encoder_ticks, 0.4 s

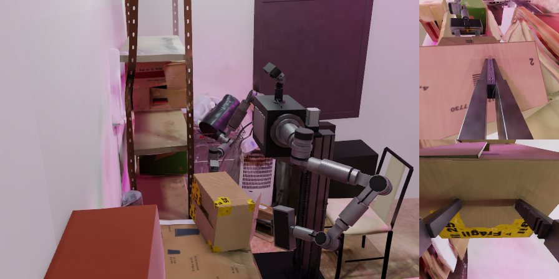R joints -62 82 27 -86 -67 -23 0, 330 151 183, 10 100 1, -10 0 100, 70. L joints -4 -45 64 -112 19 -61 59, 166 396 156, 54 -81 -22, -4 23 -97, 0. Camera 527 1773 1033, -10 -93 -34, -99 11 0
1340,2982,2350,1064,1291,1783,2045,70,2006,1536,2777,778,2264,1351,2723,0

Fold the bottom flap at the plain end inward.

1340,2982,2350,1064,1291,1783,2045,71,1970,1562,2802,756,2263,1403,2708,0
